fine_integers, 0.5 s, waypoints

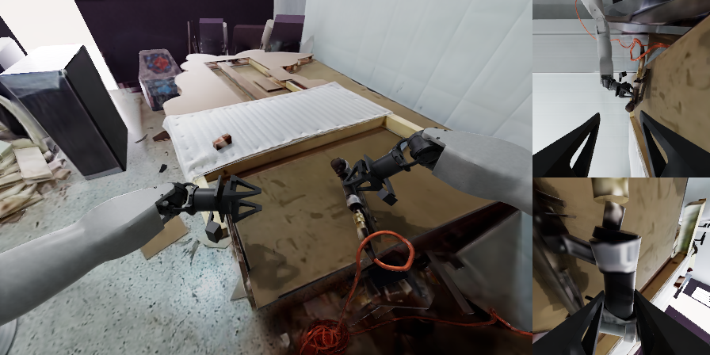R 589 -207 92, 13 58 -80, 1 81 59, 43. L 471 79 163, 0 -100 1, 0 -1 -100, 59. Base. Camera 156 58 545, 72 0 -70, 0 -100 0
58930,-20738,9219,807,28692,9310,4274,47148,7932,16266,-47,-22120,22256,5869,0,0,0

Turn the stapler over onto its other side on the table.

57797,-18661,10477,1338,26839,13936,0,48685,4971,15389,-146,-22148,22261,6024,-1,0,7
